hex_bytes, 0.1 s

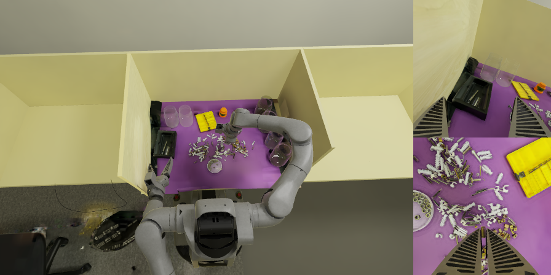R 130 1290 633, -9 99 12, 22 -10 97, 8. L -250 1195 459, -5 39 92, 94 -30 18, 119. Camera 1352, 0 89 46, 100 0 0

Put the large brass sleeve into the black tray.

8B57E98147EF81C7DCF7A800800800800800800020
